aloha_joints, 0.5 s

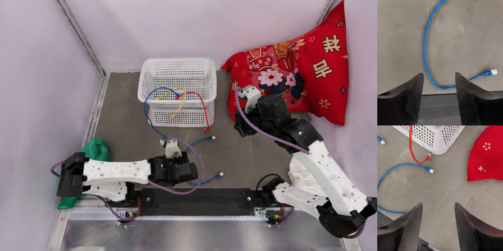R joints 33 56 71 -54 2 0, 225 -163 278, 66 41 -63, 53 -85 0, 46. L joints -83 72 47 -46 -39 -87, 116 62 100, 65 -16 -74, 9 -95 28, 44. Camera -160 5 951, 49 4 -87, 0 -100 -4
[-1.441, 1.254, 0.813, -0.806, -0.682, -1.513, 0.52, 0.583, 0.973, 1.247, -0.938, 0.029, 0.005, 0.53]

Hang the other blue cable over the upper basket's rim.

[-1.458, 1.251, 0.780, -0.795, -0.735, -1.527, 0.52, 0.583, 0.973, 1.247, -0.938, 0.029, 0.005, 0.54]
